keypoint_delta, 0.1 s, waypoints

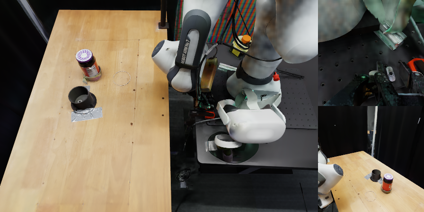R 229 749 398, 67 71 -23, -32 0 -95, 32. Camera 761, 1 89 46, 100 -1 0

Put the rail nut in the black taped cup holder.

R500498501501501503497501495
